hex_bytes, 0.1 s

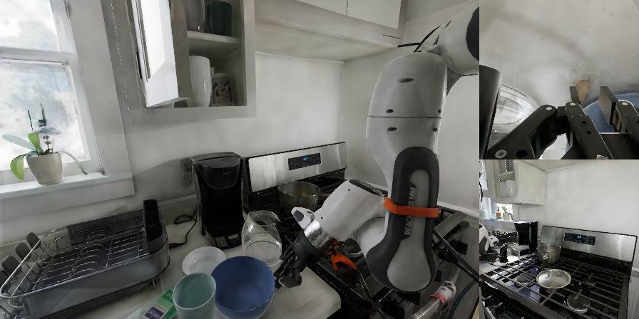R 92 452 449, -53 84 15, -28 0 -96, 28. Camera 481, -1 23 97, 100 4 0

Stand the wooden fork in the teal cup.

7F07F7817800800800AFA
